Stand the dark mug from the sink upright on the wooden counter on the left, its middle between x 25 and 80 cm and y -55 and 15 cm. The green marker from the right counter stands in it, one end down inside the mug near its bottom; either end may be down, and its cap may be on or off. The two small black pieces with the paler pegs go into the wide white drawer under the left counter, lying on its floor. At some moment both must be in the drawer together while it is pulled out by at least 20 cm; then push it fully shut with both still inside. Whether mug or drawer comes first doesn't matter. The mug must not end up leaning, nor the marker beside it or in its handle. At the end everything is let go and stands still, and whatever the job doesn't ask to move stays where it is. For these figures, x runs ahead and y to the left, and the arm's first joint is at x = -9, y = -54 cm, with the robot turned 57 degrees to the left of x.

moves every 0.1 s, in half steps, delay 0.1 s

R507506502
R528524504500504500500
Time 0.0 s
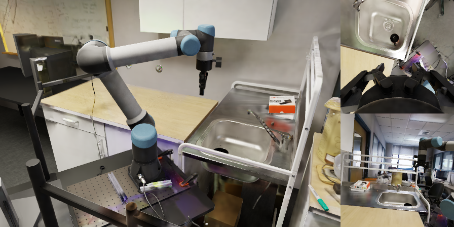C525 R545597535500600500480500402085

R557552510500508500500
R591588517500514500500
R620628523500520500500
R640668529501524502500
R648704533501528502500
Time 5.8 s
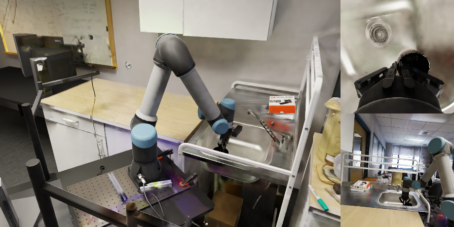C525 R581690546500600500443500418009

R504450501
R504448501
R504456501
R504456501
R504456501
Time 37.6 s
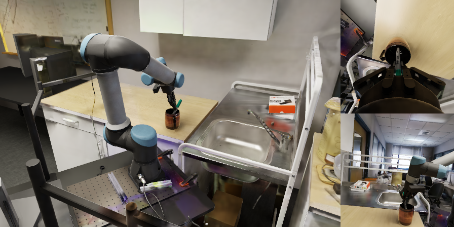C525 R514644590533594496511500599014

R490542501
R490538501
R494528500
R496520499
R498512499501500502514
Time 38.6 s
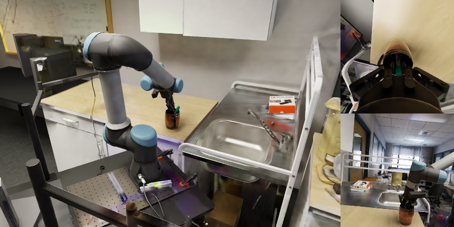C525 R512651590532595497511500599026

hold
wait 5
R498488501
R496476501
R494464500
R492454502
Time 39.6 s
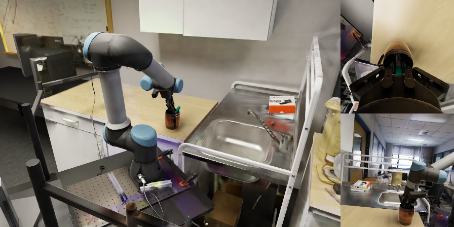C525 R512651590532595496511500599026

R490450503
R490448503500500500513
R490448503500500500513
R490446503500500500513
R490446503500500500513
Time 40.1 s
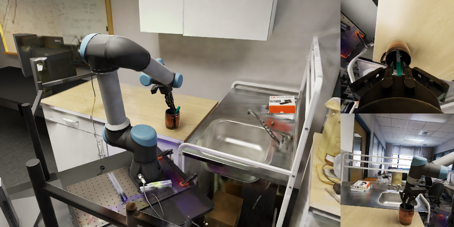C525 R511644590532595496511500599030

R490444503
R490444503
R490444503
R492454502
R494466502
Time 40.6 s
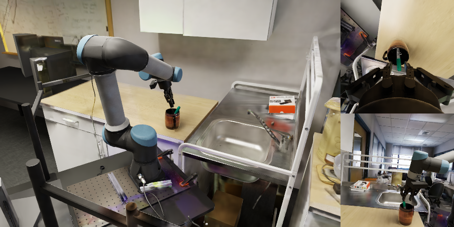C525 R509637590532595496511501599039

R496478501
R498486501
R498490501
R498492501
R498496501
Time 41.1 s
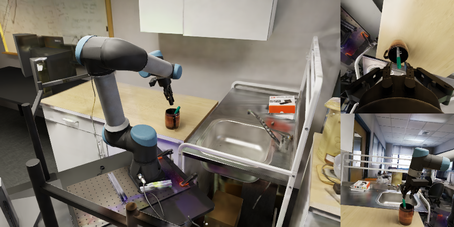C525 R509634590532595496511501599039

R500498500
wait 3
R497504505502500499500
R485510519506500498500
R466518541512500498500
R438528566520502496500
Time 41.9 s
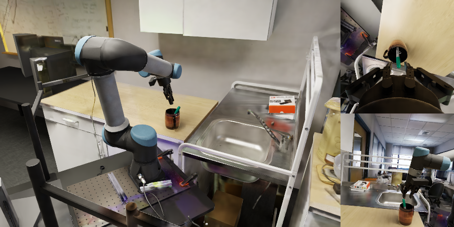C525 R508633591533594497511499599039

R408540590529502498500
R374550609537502497500
R336560622544500501500
R299568625550500506500
R262574619553500511500
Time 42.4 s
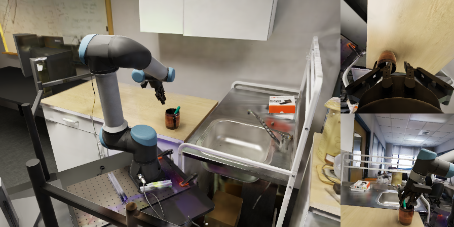C525 R494638605534593512512483598039

R307558587543500512500
R281560572545498518500
R257562552547498524500
R302550534535498521500
R270556519539496526500
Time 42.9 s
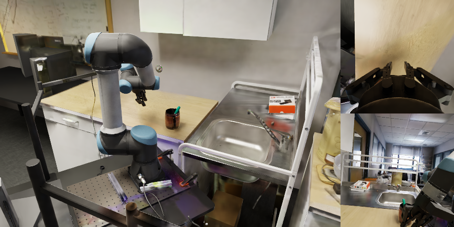C525 R462647619528589535514460591039

R247558498539496534500
R295546492531496528500
R270550471534494536500
R259550447531494541500
R307540449525494534500
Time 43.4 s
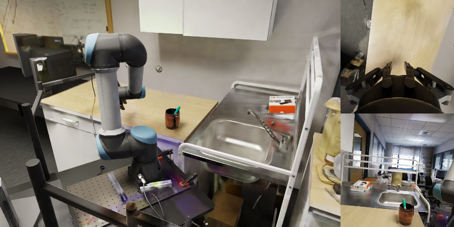C525 R428654621514584553519445582039

R293542428522494539500
R294540411521492542500
R291540393520490546500
R298538383516490547500
R323534382513490544500
